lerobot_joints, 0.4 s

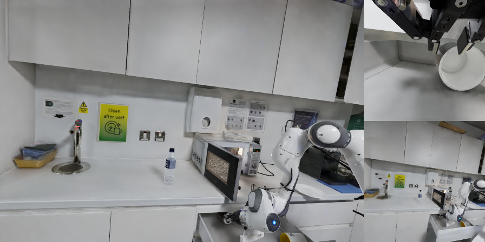R joints 15 31 15 -134 -131 128 153, 546 200 -118, 84 -17 -52, -12 -99 12, 33. Camera -115 962 509, 86 -50 -11, -49 -87 11
{"j1.pos": 14.8, "j2.pos": 30.7, "j3.pos": 15.3, "j4.pos": -133.6, "j5.pos": -130.9, "j6.pos": 127.5, "j7.pos": 152.7, "grip.pos": 37}

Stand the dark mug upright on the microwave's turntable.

{"j1.pos": 14.6, "j2.pos": 38.0, "j3.pos": 14.9, "j4.pos": -128.0, "j5.pos": -131.8, "j6.pos": 124.5, "j7.pos": 155.6, "grip.pos": 38}
